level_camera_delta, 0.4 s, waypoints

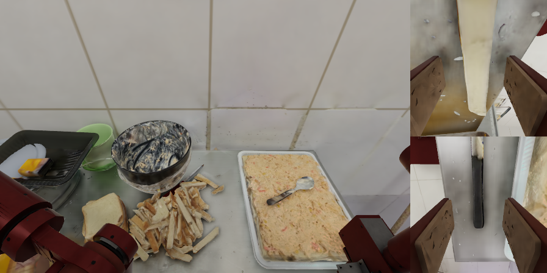R 295 477 100, 0 100 -1, 0 1 100, 35. L -183 550 77, -24 97 -8, 25 -2 -97, 41. Base. Camera 569, 0 66 75, 100 0 0

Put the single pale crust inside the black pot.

R501493499500500500499 L497504499500500501486 B500500500
